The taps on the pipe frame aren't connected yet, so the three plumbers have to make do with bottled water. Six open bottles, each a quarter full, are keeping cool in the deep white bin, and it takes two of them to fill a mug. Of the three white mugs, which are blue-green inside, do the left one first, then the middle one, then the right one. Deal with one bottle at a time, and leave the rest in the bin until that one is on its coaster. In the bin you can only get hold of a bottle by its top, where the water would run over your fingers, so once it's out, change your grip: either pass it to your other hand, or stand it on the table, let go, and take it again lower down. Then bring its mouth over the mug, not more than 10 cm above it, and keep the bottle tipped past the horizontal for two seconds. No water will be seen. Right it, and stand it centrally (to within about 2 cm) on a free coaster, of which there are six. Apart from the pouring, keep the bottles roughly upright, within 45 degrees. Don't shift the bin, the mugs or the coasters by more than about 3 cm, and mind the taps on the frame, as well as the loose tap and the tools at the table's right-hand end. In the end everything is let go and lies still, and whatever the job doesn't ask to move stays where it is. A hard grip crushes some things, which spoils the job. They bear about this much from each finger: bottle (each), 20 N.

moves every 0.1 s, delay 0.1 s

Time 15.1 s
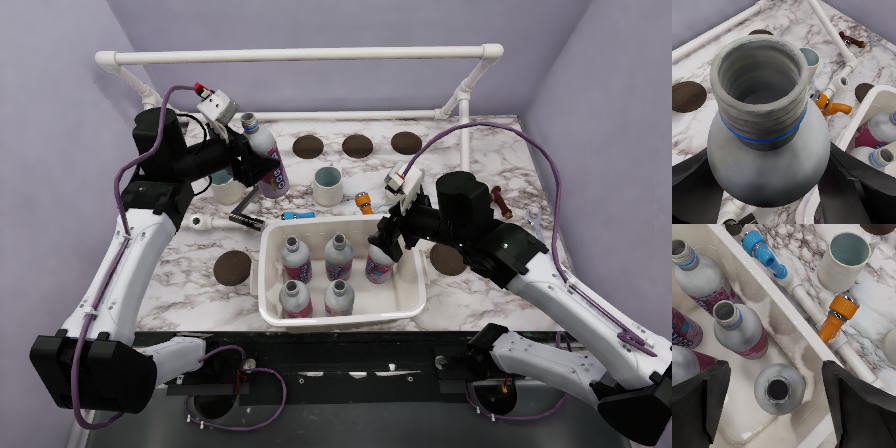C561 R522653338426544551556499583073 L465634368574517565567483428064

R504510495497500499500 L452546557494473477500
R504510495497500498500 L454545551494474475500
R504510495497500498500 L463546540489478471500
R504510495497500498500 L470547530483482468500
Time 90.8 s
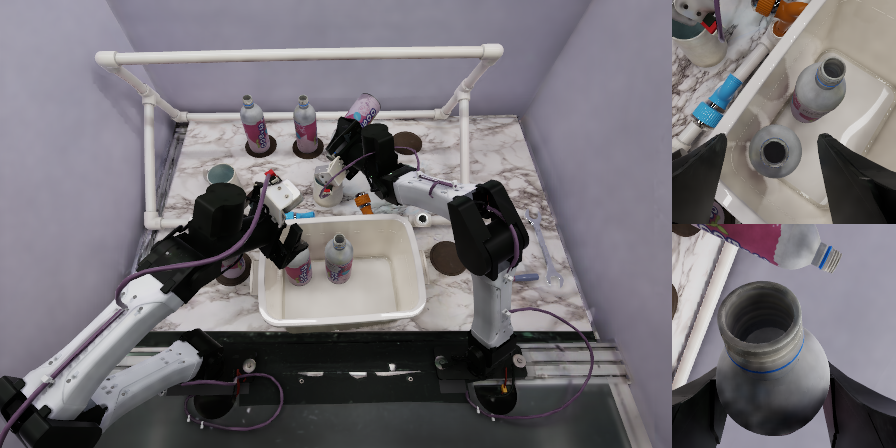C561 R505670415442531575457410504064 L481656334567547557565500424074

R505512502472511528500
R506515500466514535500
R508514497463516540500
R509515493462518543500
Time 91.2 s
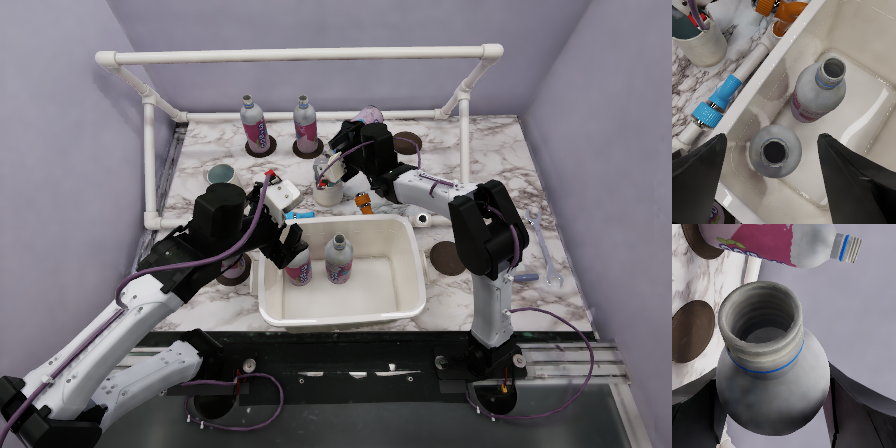C561 R506675414442536573478407528064 L481656334567547557565500424074

R507506490464520545500
R504496488466521546500
R499483491469523547500
R498475495471524548500
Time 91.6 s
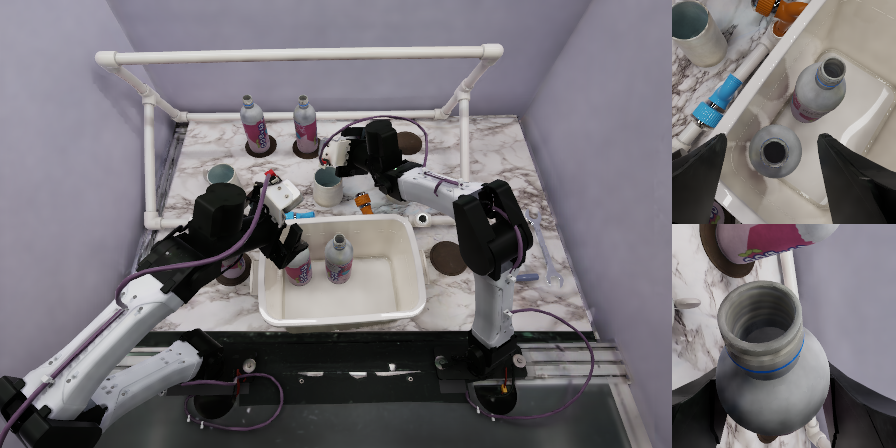C561 R509678412442537573520420557064 L481656334567547557565500424074

R499475508474525549500
R501473521477527549500
R507475543484528548500
R512484559488529547500
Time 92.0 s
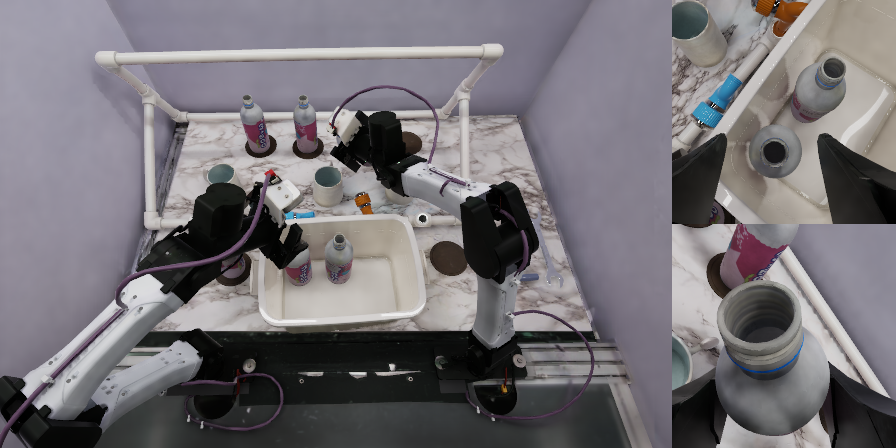C561 R509669414445529578566457562064 L481656334567547557565500424074

R515504573490527542500
R517523578490526538500
R513530570490521529500
R510527559492516523500
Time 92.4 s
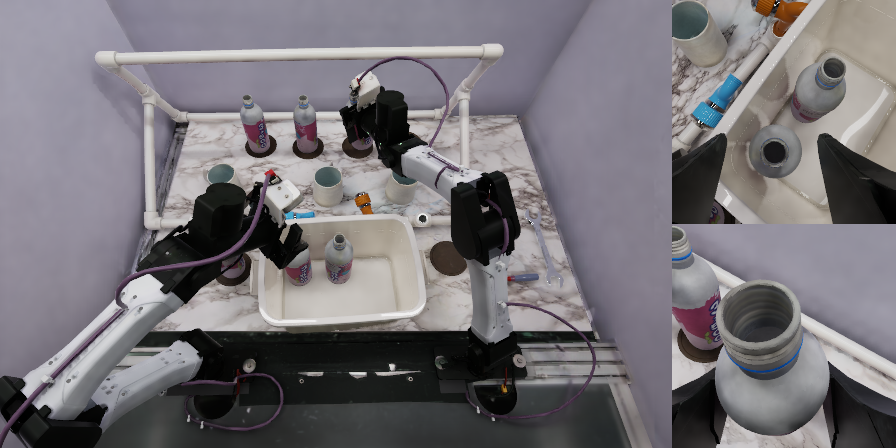C561 R513669433456519588587485547064 L481656334567547557565500424074

R503526540495509514500
R498531526496504508500
R497530514496502503500
R497527509496501502500
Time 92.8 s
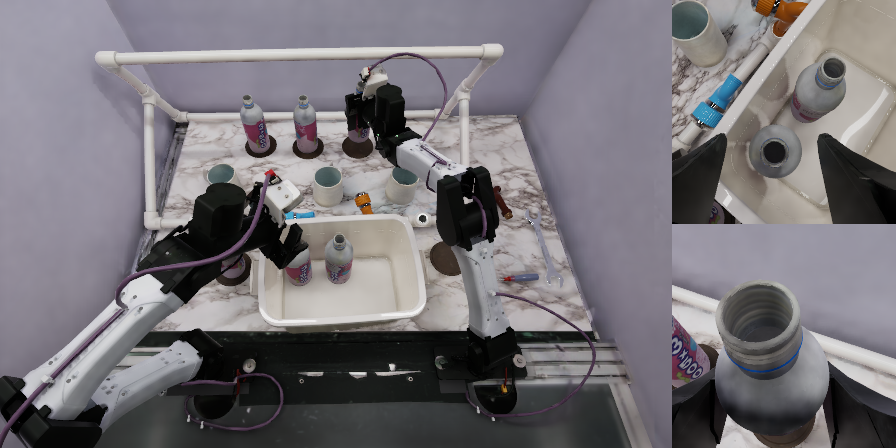C561 R515674444462517591592498539064 L481656334567547557565500424074

R499519506497501501500
R499511506
R499508506
R499508506
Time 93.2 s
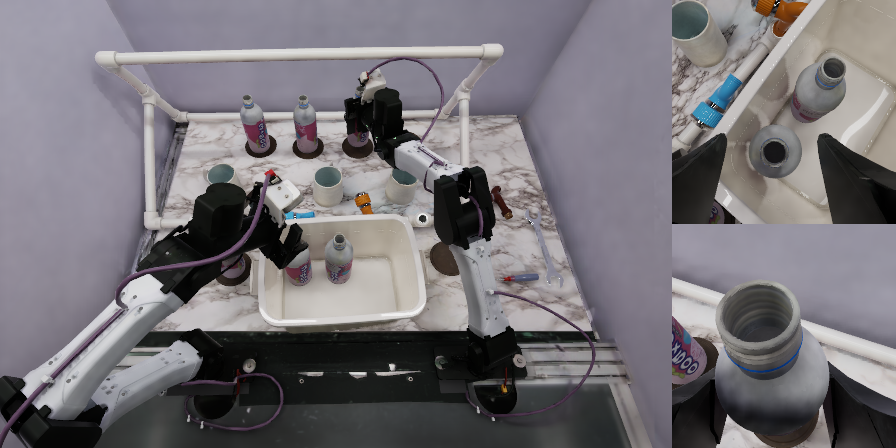C561 R515678445462519591592499538064 L481656334567547557565500424074

R499509505
R500511503
R501509502
R501504501
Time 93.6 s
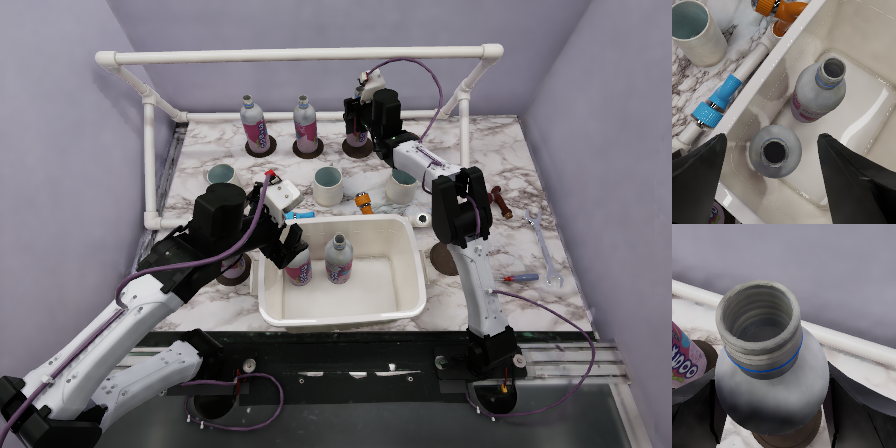C561 R514680446462520591592500538064 L481656334567547557565500424074

R501498501
R501495501
R501495501
R501495501
R501496501
R501496500
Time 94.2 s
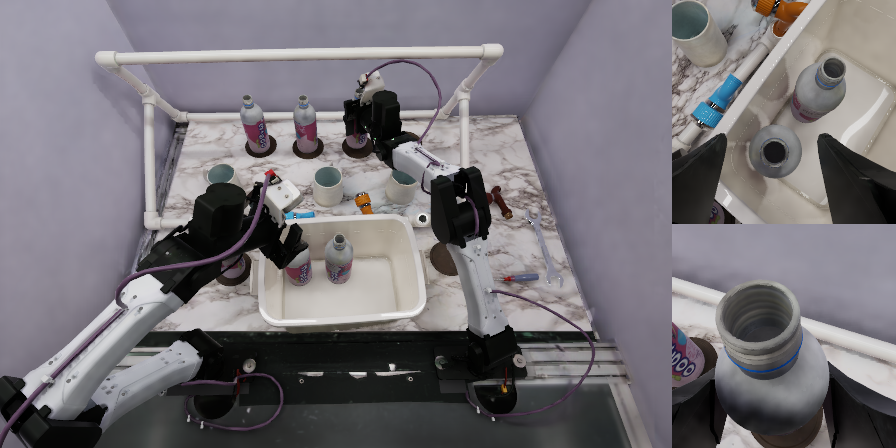C561 R514681446463520591593501538064 L481656334567547557565500424074

R501497500
R500497500
R500497500
R500497500
R500502500502500501500 L502508502502500499494
R500507501504500502500 L503517504503500498494
R500512500503500501500 L503529504503500498488
R500521499 L502537503502500499488
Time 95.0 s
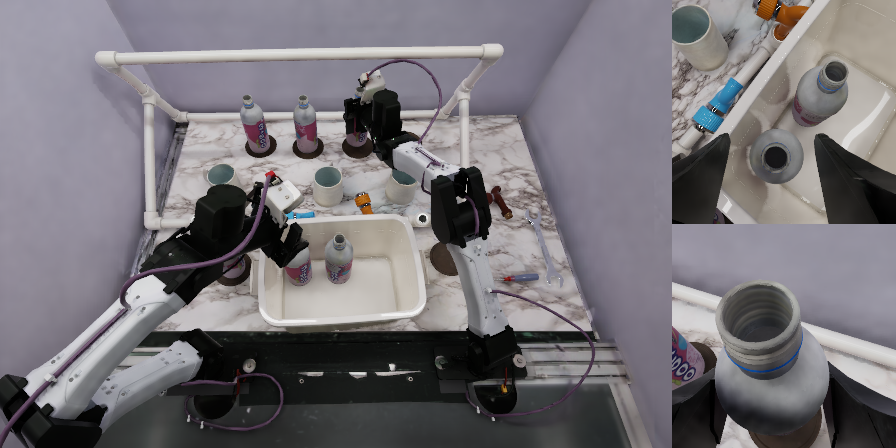C561 R514679447463517591593501538064 L482659335568546558565500424068

R500529497497499499500 L500531499500500500488
R501532496496499498500 L499523498499500500488
R501532496495499498500 L499512498500500500488
R501531496495499498500 L499507498500500500491
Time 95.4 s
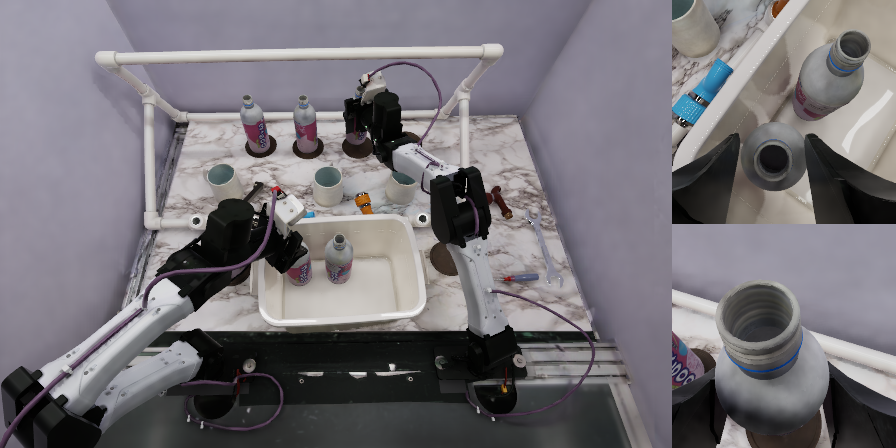C561 R514679447463514592593501537064 L481668335567547557565500424051

R500529496495499498500 L499505498
R500528496495499498500 L498504497
R499527496495499498500 L498504497
R499526496496499498500 L498505497
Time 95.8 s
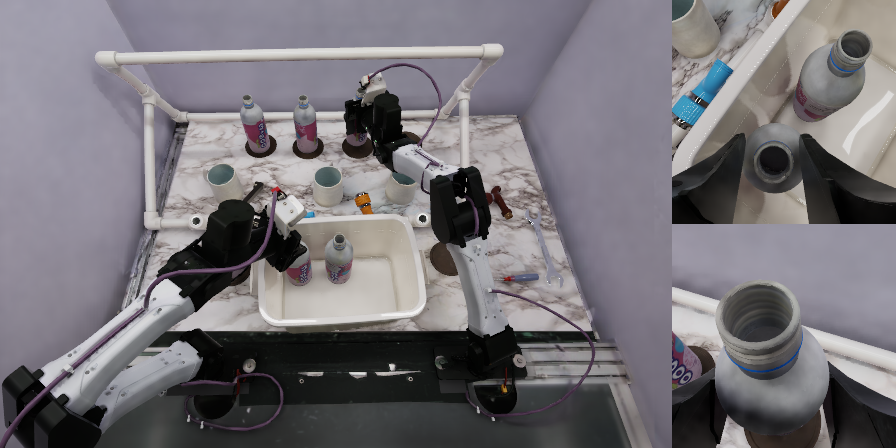C561 R515682447463516592593501537064 L482669335568547557565500424045

R499519497497499499500 L498505497
R499509498 L499504498
R499502499 L500502499
R499502499
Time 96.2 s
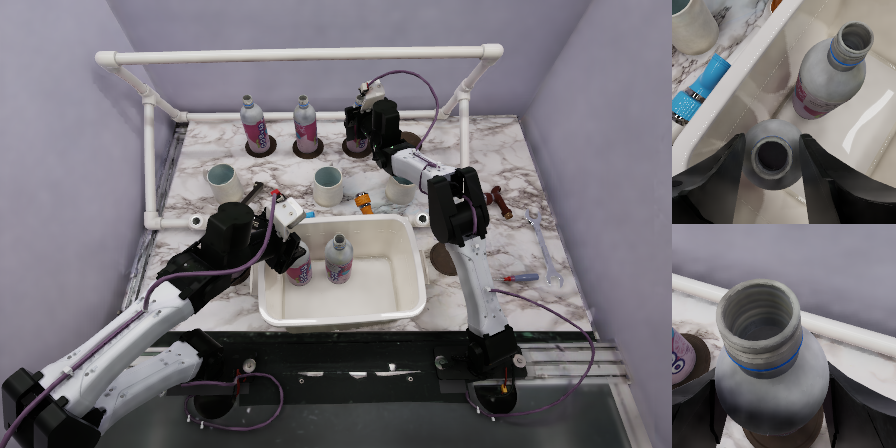C561 R515686446463518591593501537064 L481670334567547557565500424045

R499502499
R499502499
R499501499
R499502499
R499502499
R499501499
R499502499
hold
R499502499499500500529 L500500500500500500494
R499501499499500500529 L500500500500500500494
R500501499499500500524 L500500500500500500488
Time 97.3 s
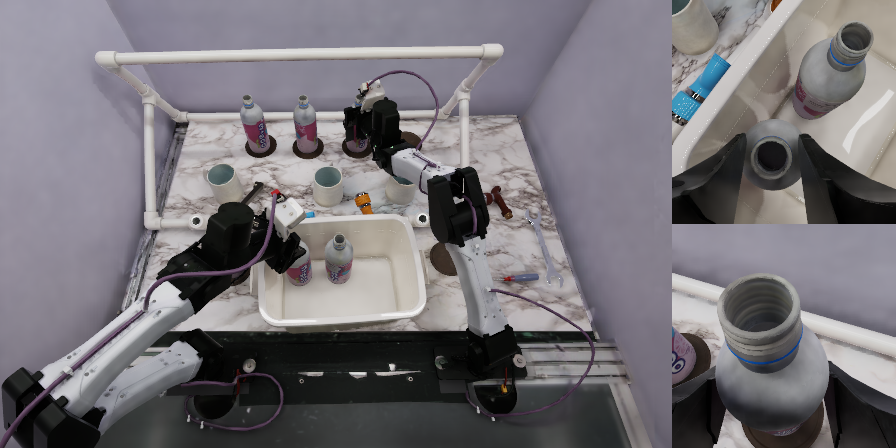C561 R515687446463518591593501538079 L481670334567547557565500424041

L500500500500500500488
L500500500500500500488
L500500500500500500488
L500500500500500500488
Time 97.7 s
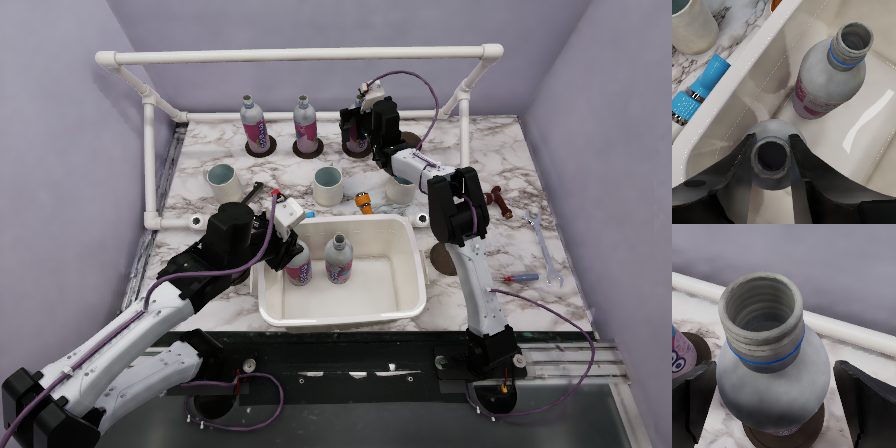C561 R515687446463518591593501538092 L481670334567547557565500424027

L500500500500500500488
L500500500500500500494
L500500500500500500494
R504479489503499500500 L497487498497497501494
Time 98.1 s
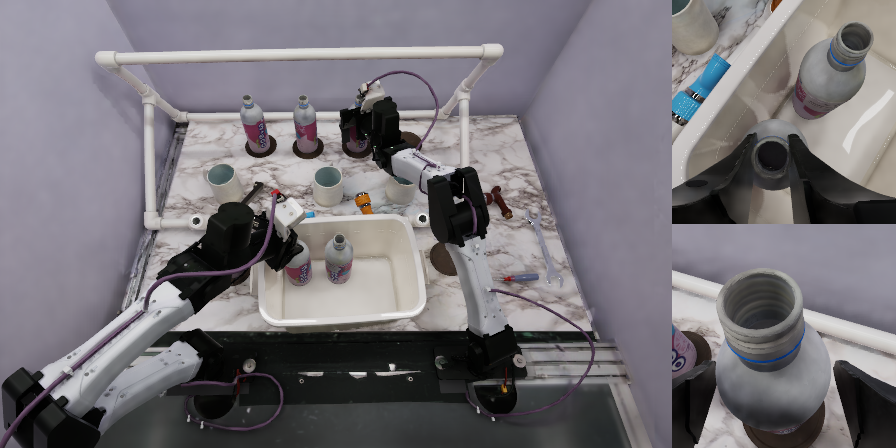C561 R515687446463519591593501538092 L481670334567547557565500424026

R507459478506498501500 L495474495495495502504
R512449458507494502500 L492457492492493504500
R514423448512491504500 L492442490492493504500
R513409436514485505500 L494430490493496504500
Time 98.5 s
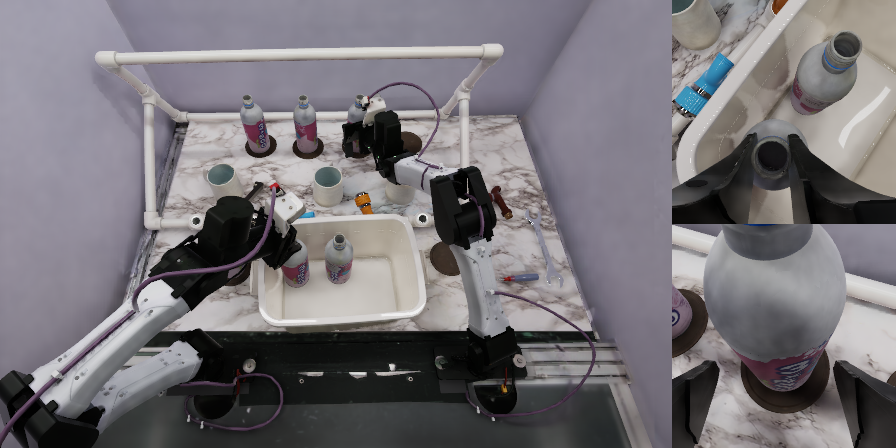C561 R518694433461530587591502541092 L481659333564550558567498426026

R514411429513481505500 L494428487492499504500
R511423422508476503500 L500427485493505503500
R508438417504472501500 L506427483494510502500
R503444414502468500500 L518434485496518500500
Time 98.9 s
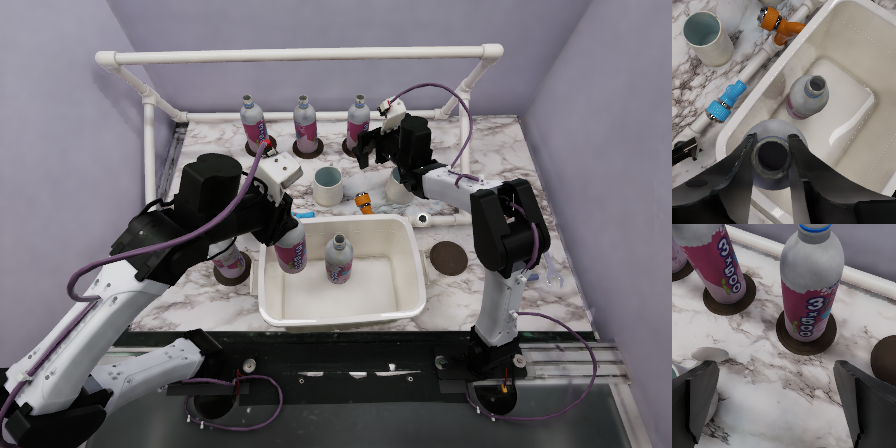C561 R523676413447525581584505553092 L481636333564551557568498427026

R500450409499465499500 L530441485498525499500
R499450407499463499500 L543453487501532498500
R498451404499462499500 L551460488504536497500
R499451402500461499500 L552470491507535496500
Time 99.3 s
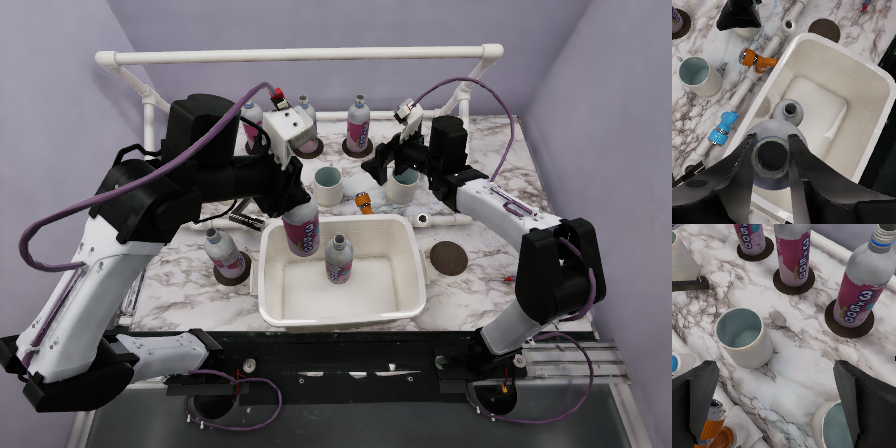C561 R524660389426524563566506575092 L491617333574549545553497415026

R500453400500461499500 L550476494509532495500
R500459399500462499500 L537488498506523496500
R500461400500464500500 L527494501505516497500
R493462409501469501500 L515499504502508499500
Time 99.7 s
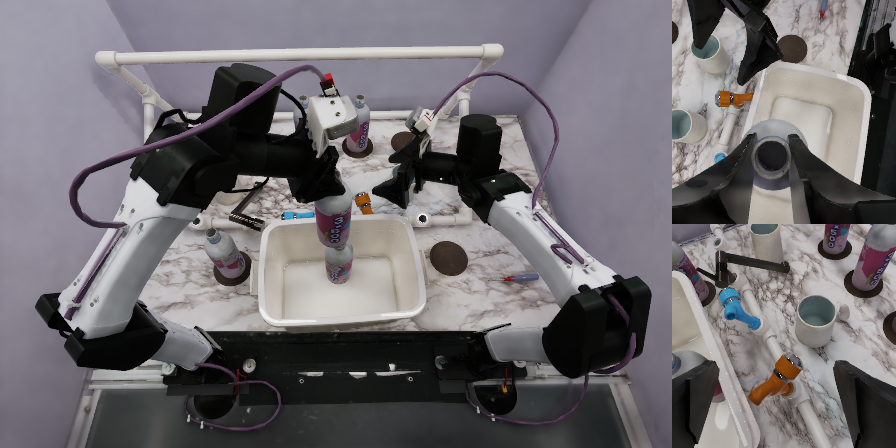C561 R524647362410524535538507592092 L504614334584547526531499405026

R488464418502474501500 L507500505501503499500
R476465439505481503500 L504496503502502499500
R466465456508487505500 L503493500502502498500
R470472468508490505500 L502492500503502498500
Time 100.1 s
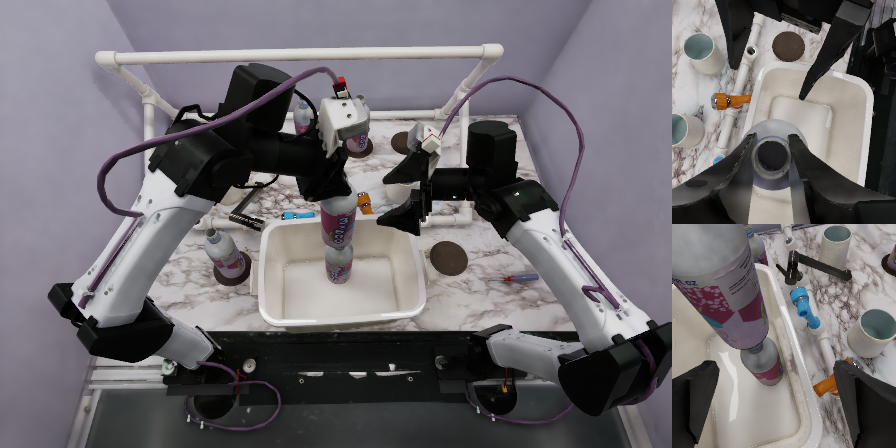C561 R520638341404523514516507599092 L506616335584549524529498404026

R477476476507492505500 L502492500503502498500
R489481487506496504500 L502492500503502498500
R496483494505498503500 L502492500503502498500
R499485498505500503500 L502492500503502498500
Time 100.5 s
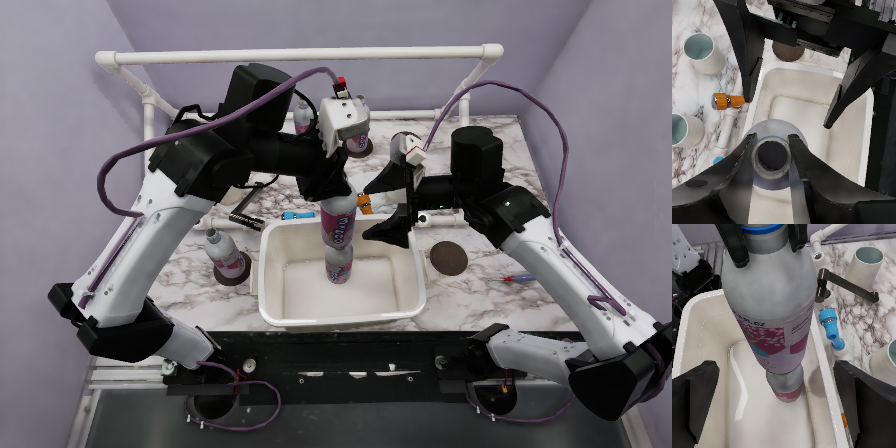C561 R513635333402521505506505600092 L506616335584549524529498404026

R500486498505500503500 L502493500502502498500
R500486498505500503500 L502494500
R500486498505500502500 L502497500
R500487498504500502500 L502499500
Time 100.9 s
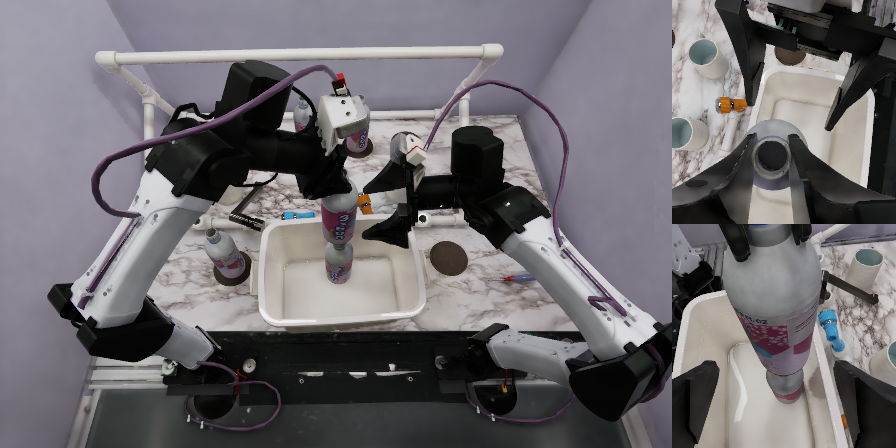C561 R513635333402520505506504600092 L507614335584548524528500404026

R499490499503500502500
R499492500
R499495500
R499497500
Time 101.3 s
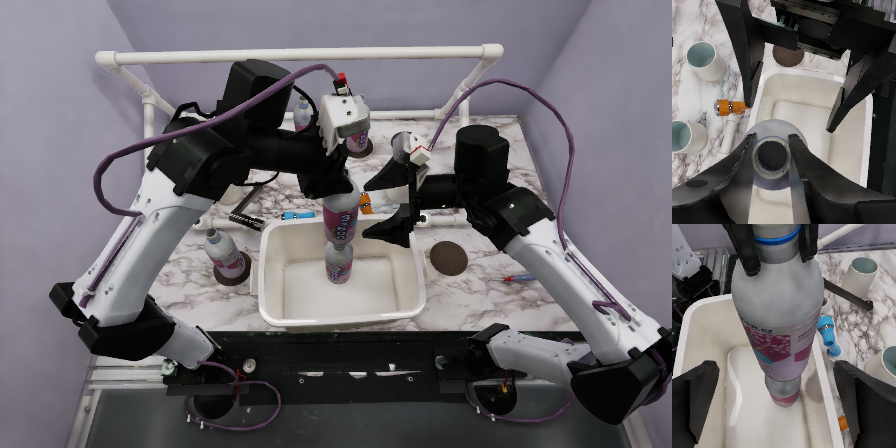C561 R513632333402518506506501600092 L507614335585547523527500404026

hold
hold
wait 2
R489496506502502500500
R477492511503504501500
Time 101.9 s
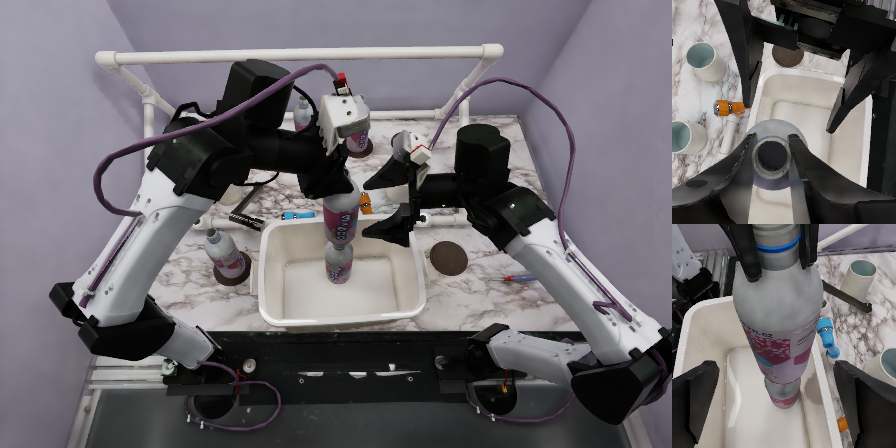C561 R512631333402518506507501600092 L507614335585547523526500404026

R466491511503503502500
R462495513501503502500
R469507510498502499494
R477513506496501497494
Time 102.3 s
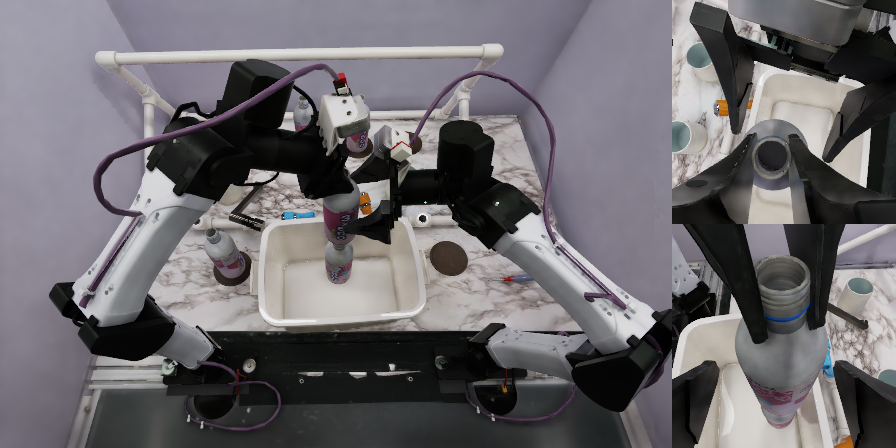C561 R503628333401516506506498600092 L507614335585547523526500404026

R488512504497501497493
R494509504498501498500
R497506505
R498505504
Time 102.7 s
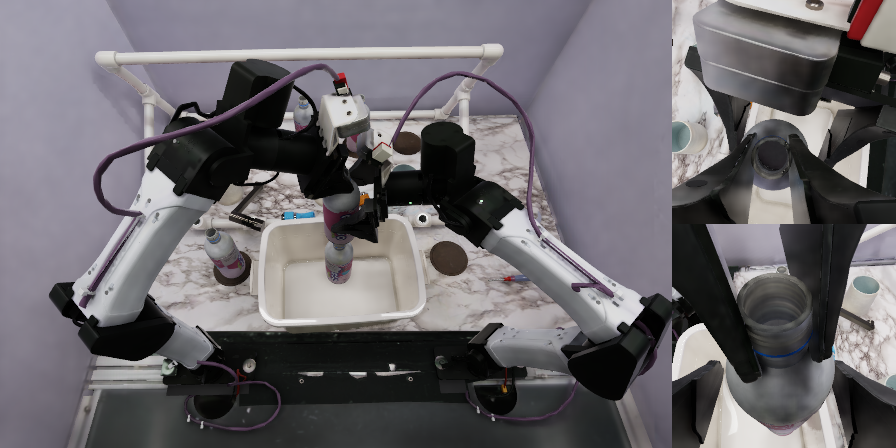C561 R499630333402518506506500600085 L507614335585547523526500404026

R498505504
R498505504
R498505504
R498504503
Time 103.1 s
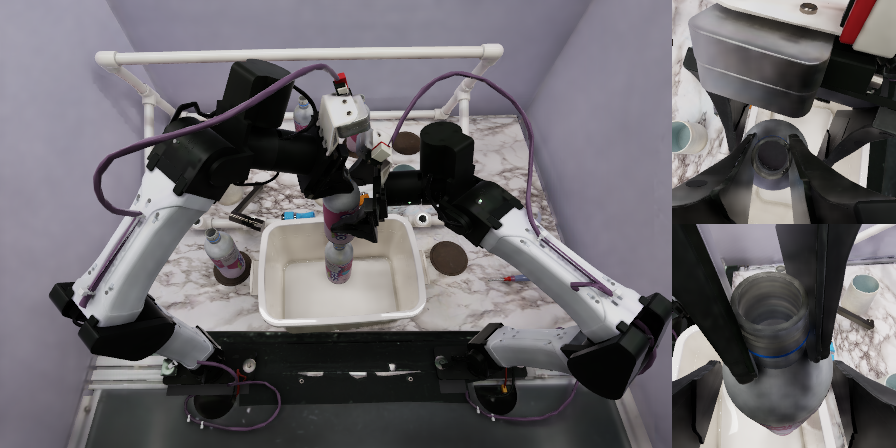C561 R499631334402518506506500600085 L507614335585547523526500404026

R499502502
hold
hold
hold
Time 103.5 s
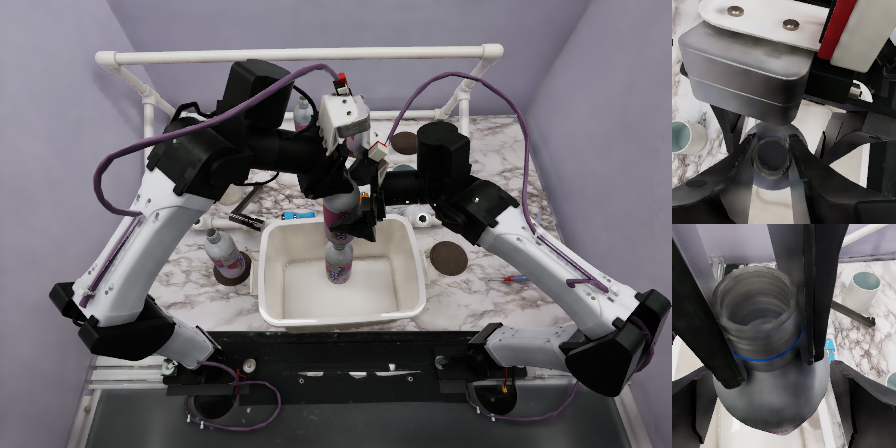C561 R499632334402519506506501600085 L507614335585547523526500404026

hold
R501500499500500500494
R500500499500500500494
R501500499500500500488
R501500500500500500488
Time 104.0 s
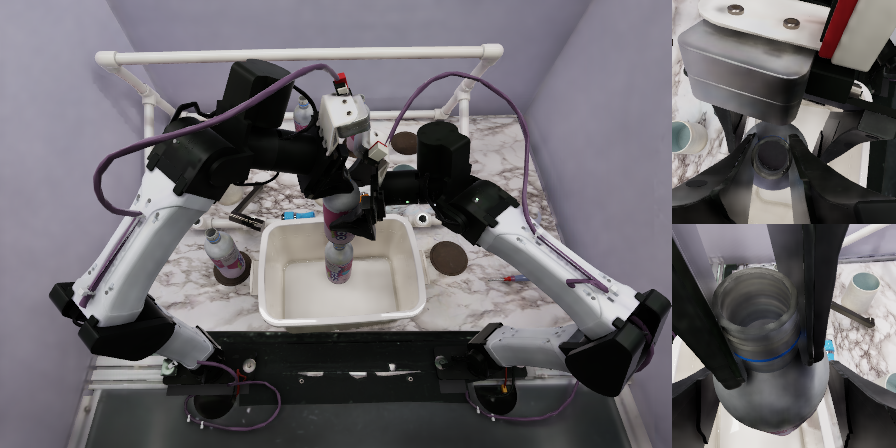C561 R499631334402519506506501600078 L507614335585547523526500404026

R501500500500500500488
R500500499500500500488
R500500499500500500488
R501500500500500500488
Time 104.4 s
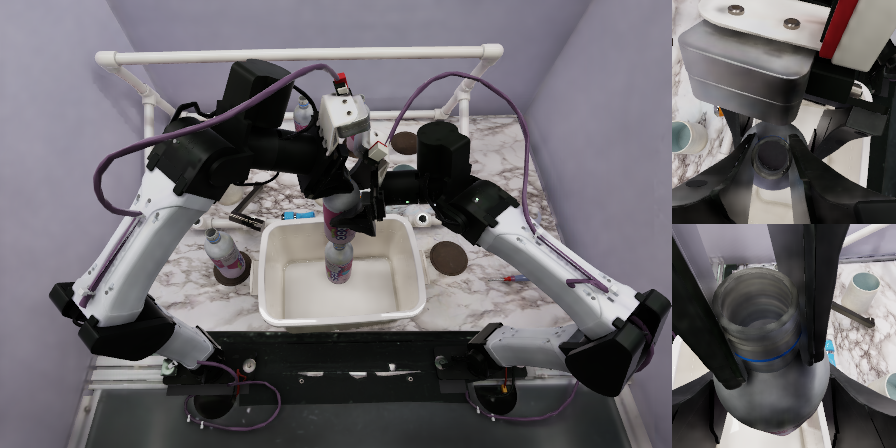C561 R499631334402519506506501600065 L507614335585547523526500404026

R501500500500500500494
R500500499500500500494
R500500500500500500494
R500499499500500500504
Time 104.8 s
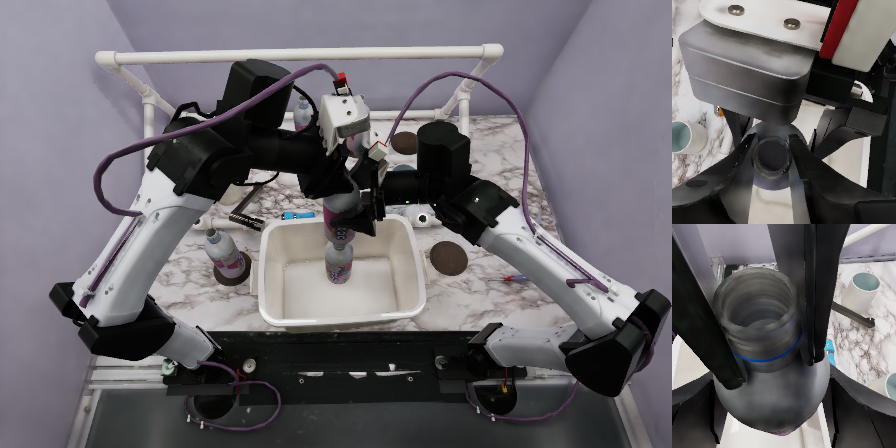C561 R499631334402519506506501600064 L507614335585547523526500404026

R501499500 L500500499500500500540
R501499500 L500501500500500500540
R500500500 L485497493501499499540
L470495486503499498511
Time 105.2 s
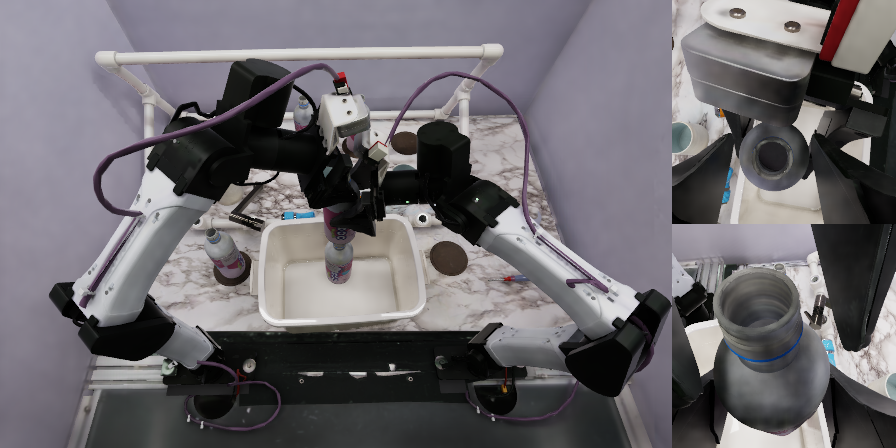C561 R499631334402519506506501600064 L507614335585547523526500404065

R500500499 L458504485505493497507
R500499500 L451510487507488495500
R511493512502507498500 L459528492508484494500
R522486525505513496500 L470544502508480494500
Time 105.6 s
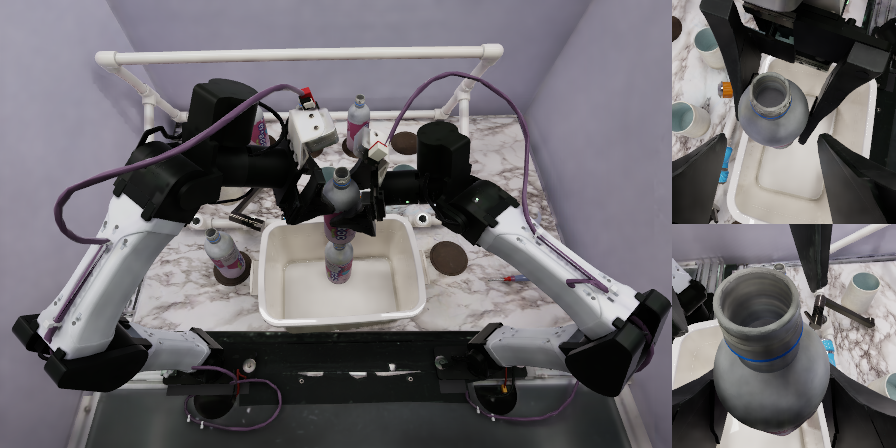C561 R499631334402519506507501600064 L496617331584544530533502406074

R536488542508522493500 L488558513506479495500
R548493555512527490500 L501561521505479494500
R557506567516532488500 L521555527504481493500
R563515574519534486500 L533550529504482492500
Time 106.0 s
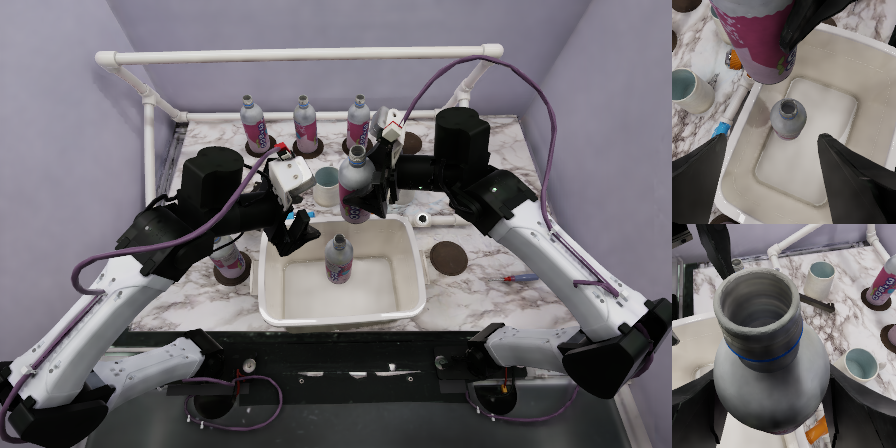C561 R508628346406522527526494596064 L491637331579542545548504412074

R566518577520534485500 L540529527503485492500
R568522576520534484500 L542514525501488493500
R568528573517532483500 L532506518499491497500
R567532572516532482500 L521507510497495501500
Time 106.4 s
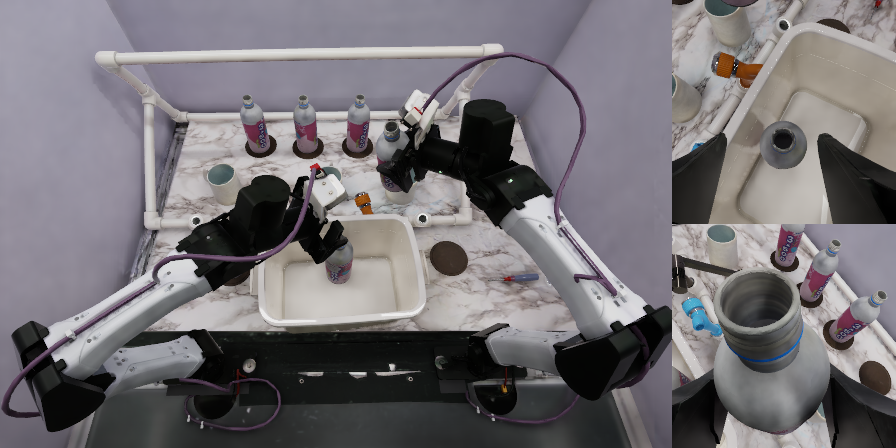C561 R530633370428527563558473577064 L504652336576541551555501417074

R567541569511532481500 L508509503496498503500
R568549565508533482500 L501511499496499504500
R567556553505535483500 L497511497497499504500
R566560543504537484500 L497510497497499504500
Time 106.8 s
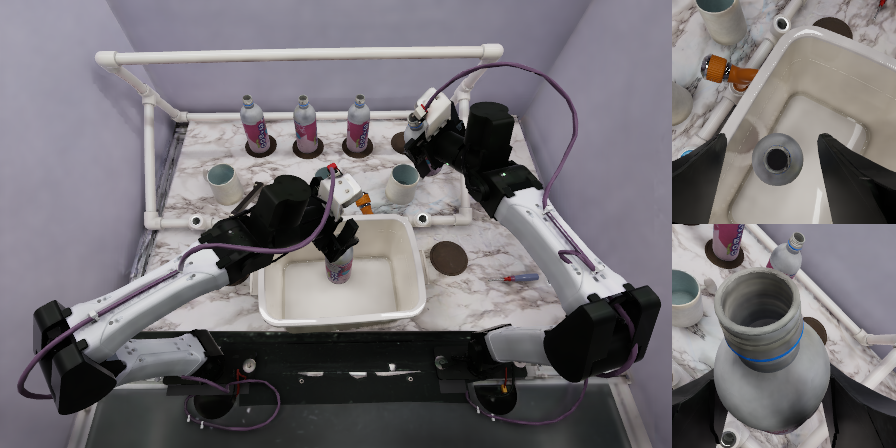C561 R546645386451532581571461558064 L507654337575543550556500417074

R557562526502534479500 L497509497497499504500
R550560515500530474500 L497508497498499503500
R538546507497519464500 L497507498498499503500
R527533502494510457500 L497506498498499503500
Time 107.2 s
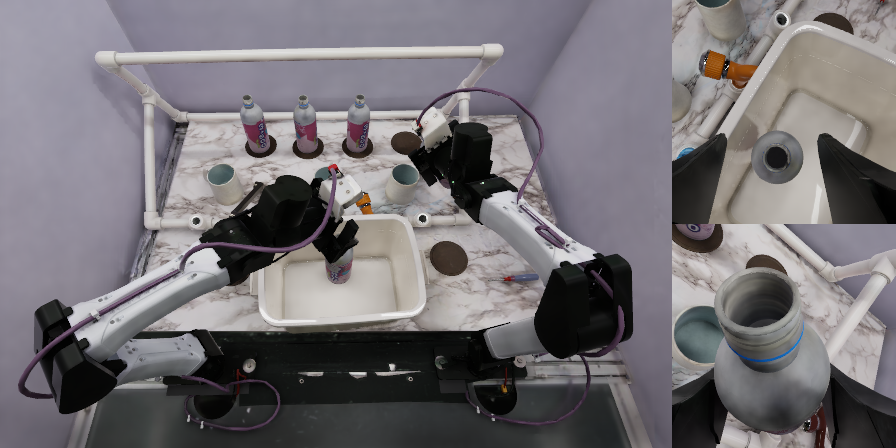C561 R562665393485541590577448537064 L507655336574545550556500417074

R516515506493498451500 L497506498498499502500
R512504510493490447500 L498504499
R509491522499482446500 L499502500
R505484530504476446500
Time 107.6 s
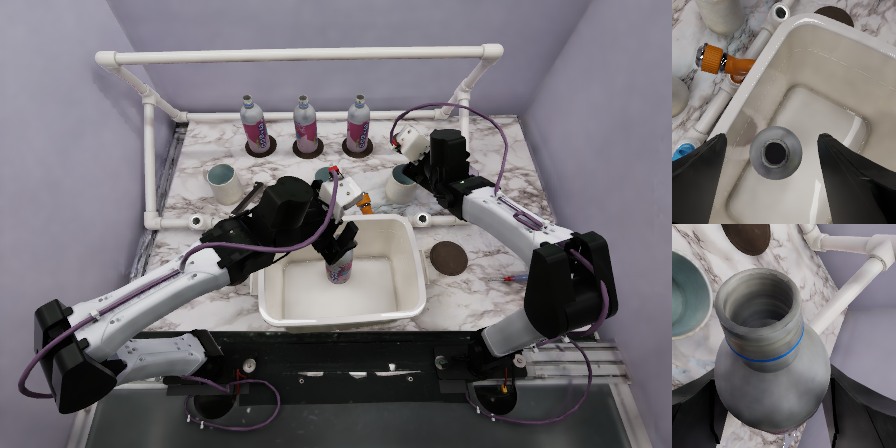C561 R565671395503549587545422543064 L506656336574547549556499417074

R501486533507471446500
R498486537510467447500
R498483536512468452500
R501483533513471456500
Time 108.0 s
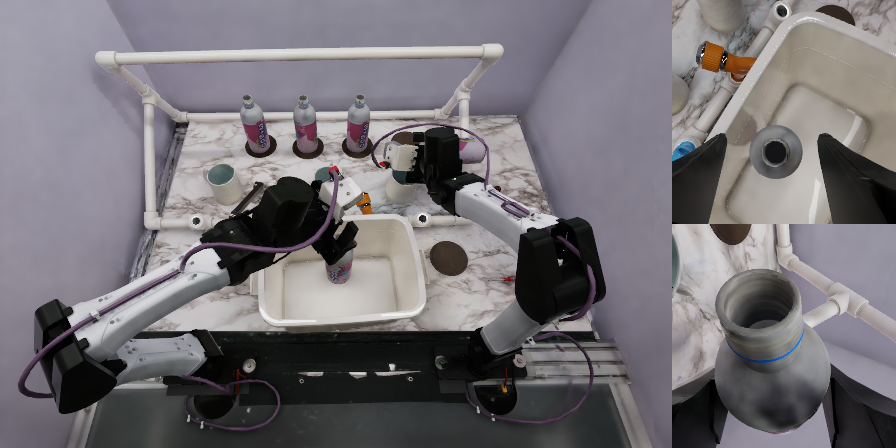C561 R565669402501546589499411546064 L506656336573547549556499417074

R505497521506481469500
R507513510499490480500
R504519503496495489500
R503517500496497493500
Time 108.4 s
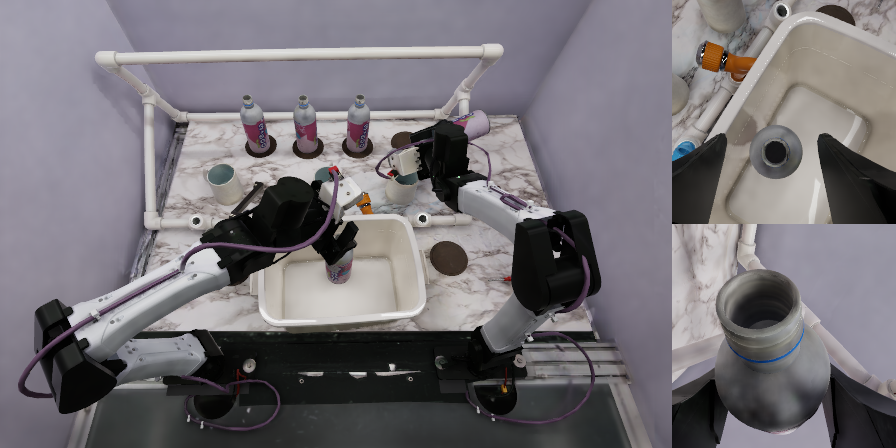C561 R567666408498541591468413538064 L506656336573547549556499417074

R502514499497498495500
R502513499497498496500
R503513499497499497500
R503513499497499497500
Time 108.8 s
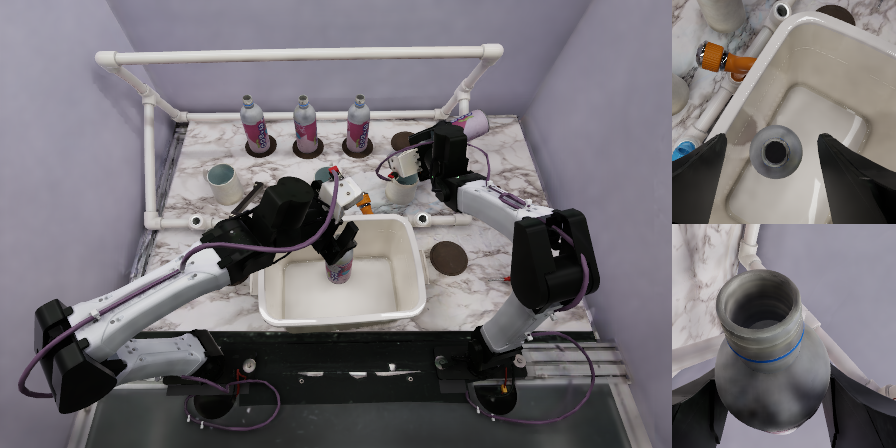C561 R567667409498541591465414538064 L506656336573547549556499417074

R502513499497499497500
R501511498
R500506499
hold
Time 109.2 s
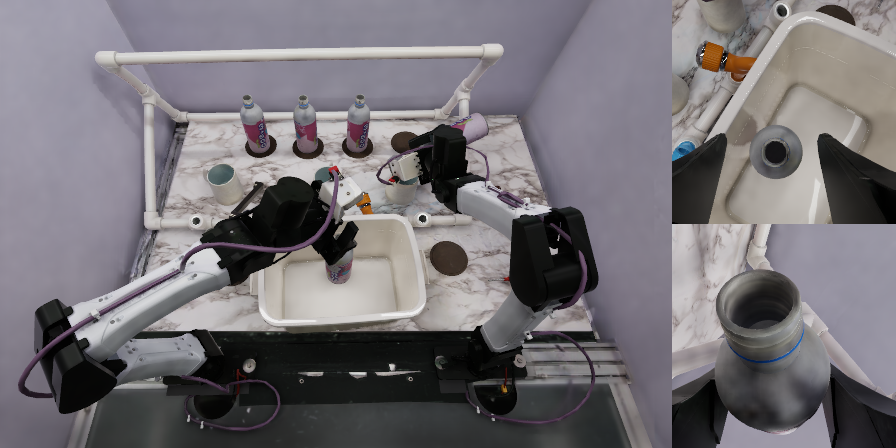C561 R568670408498544590462417540064 L506656336573547549556499417074

R500498500
R500498500
R500498500
R500498500
R500498500
R500498500
R500498500
R500498500
R500498500
R500498500
R500498501
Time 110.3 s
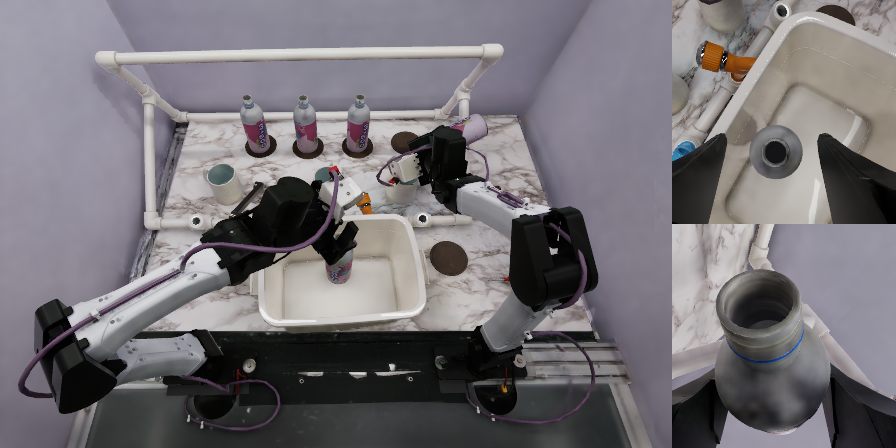C561 R568671408498544590462417540064 L506656336573547549556499417074

R500498501
R500498501
R500498500
R500498500
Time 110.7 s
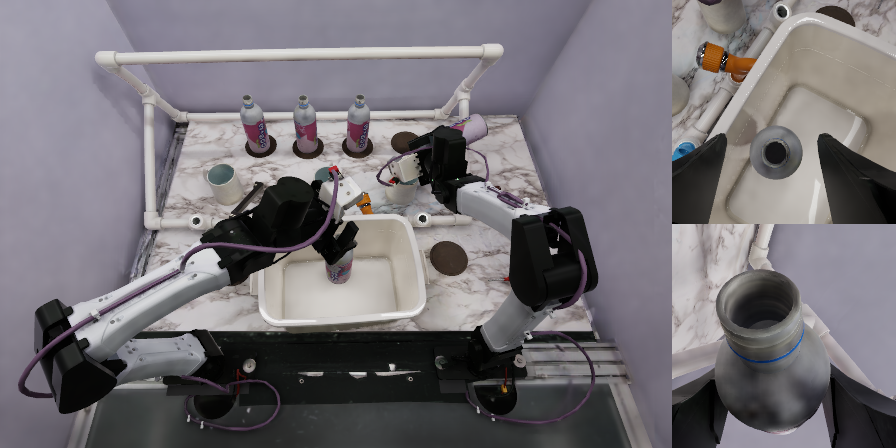C561 R568671408498544590462417540064 L506656336573547550556499417074

R500498500
hold
hold
hold
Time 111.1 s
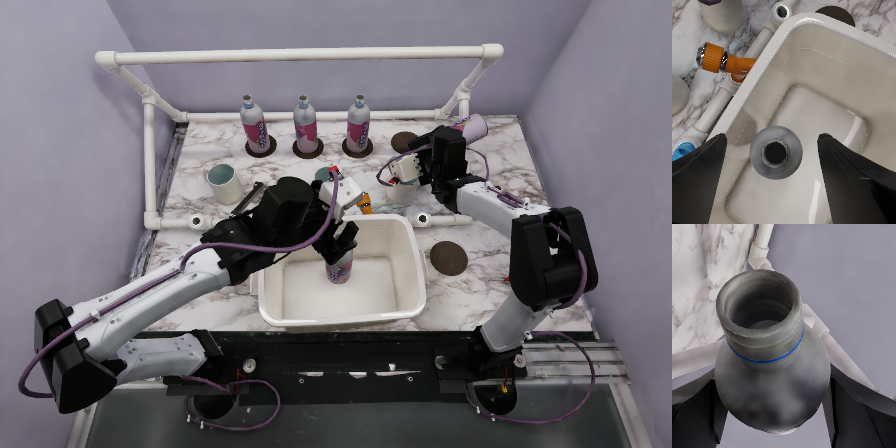C561 R568671408498544590462417540064 L506656336573547550556499417074

hold
hold
hold
hold
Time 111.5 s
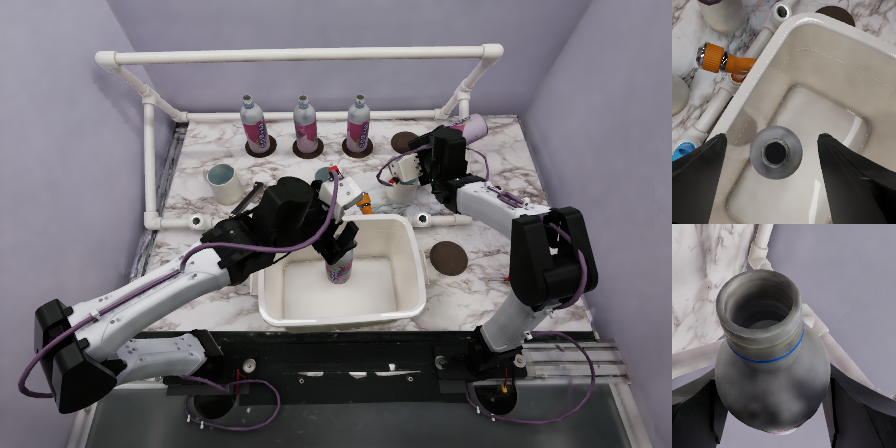C561 R568671408498544590462417540064 L506656336573547550556499417074

hold
hold
R504504491500511511500
R508510481499523522500
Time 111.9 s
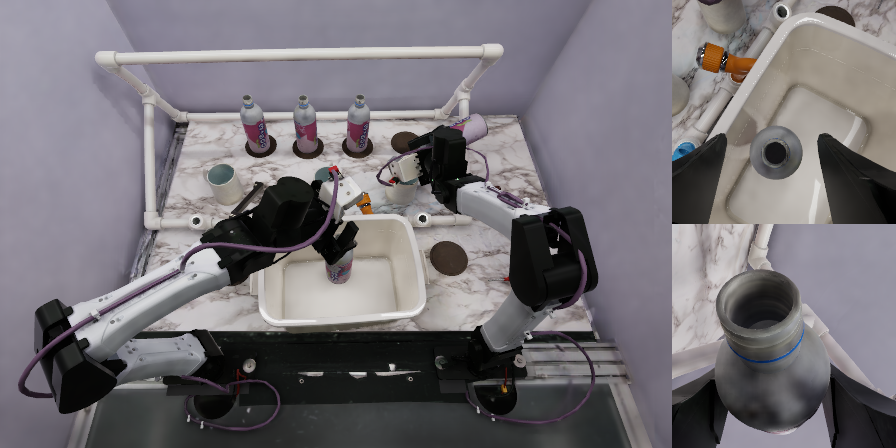C561 R568671408498544590463416540064 L506656336573547550556499417074

R507514470499533535500
R504514462499540544500
R497510458499539549500
R495507458499537552500
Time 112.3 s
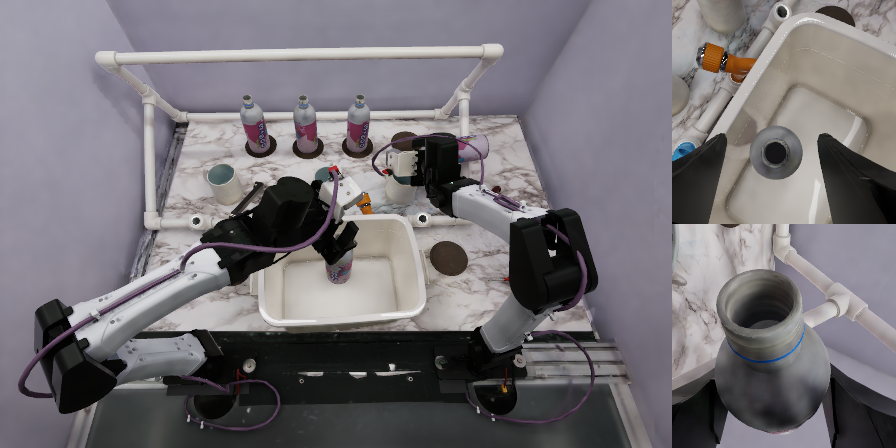C561 R568674403507546589499411546064 L506656336573547550556499417074

R488501469502529555500
R481495480506522557500
R478481496511515556500
R475470507514510556500
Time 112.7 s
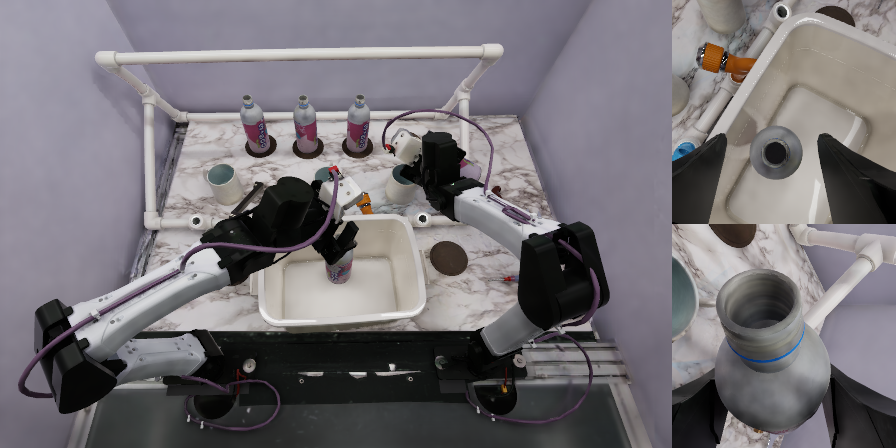C561 R565672396508545589553423535064 L506656336573547550556499417074

R480463519512506552500
R485457527509504549500
R491441545513502546500
R489430559518500544500
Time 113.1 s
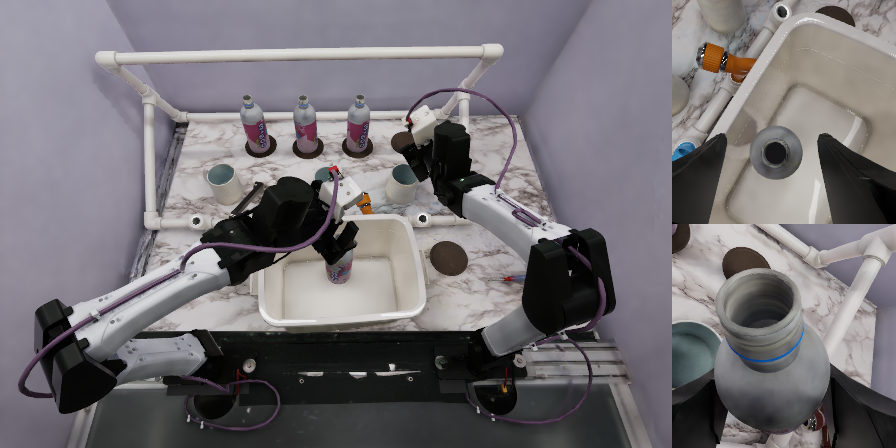C561 R561665400496536593585452523064 L506656336573547550556499417074

R486443568523497540500
R484459572526495536500
R484493567522495530500
R485513563519495526500
